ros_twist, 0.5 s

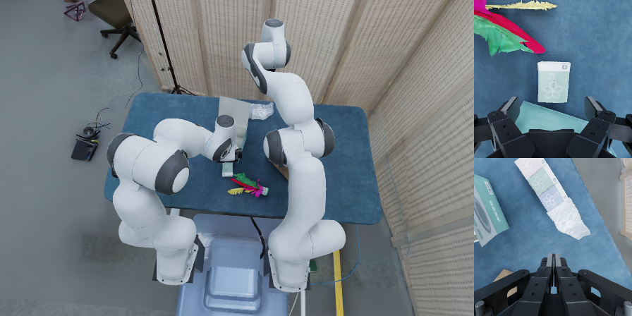R 728 -112 292, 0 0 -100, 84 -54 0, 1. L 405 51 102, -1 0 -100, -12 99 1, 76. Camera -180 -25 1255, 46 2 -89, 6 -100 0

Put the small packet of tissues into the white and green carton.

right_twist: {linear: {x: 0.000, y: 0.000, z: 0.000}, angular: {x: 0.00, y: 0.00, z: 0.00}}
right_gripper: {position: 0.000}
left_twist: {linear: {x: 0.000, y: 0.000, z: 0.000}, angular: {x: 0.01, y: 0.00, z: 0.00}}
left_gripper: {position: 0.076}
